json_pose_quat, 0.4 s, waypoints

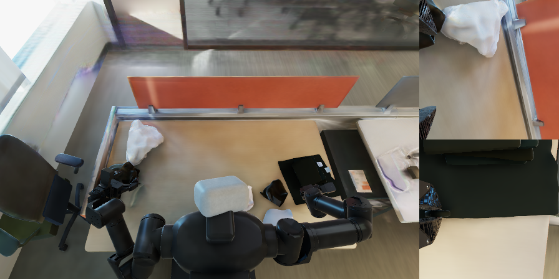R 310 -584 23, 11 -37 -92, -98 -19 -4, 9. L 383 440 258, 76 -32 -57, -40 -92 -1, 92. Camera -134 37 1366, 55 -1 -83, -1 -100 1
{"right": {"position": [0.310, -0.584, 0.023], "rotation": [0.110, 0.753, -0.628, 0.163], "gripper": 0.009}, "left": {"position": [0.383, 0.440, 0.258], "rotation": [0.090, 0.865, -0.184, 0.457], "gripper": 0.092}}

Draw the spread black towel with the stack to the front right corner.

{"right": {"position": [0.283, -0.582, 0.021], "rotation": [0.116, 0.741, -0.643, 0.155], "gripper": 0.000}}
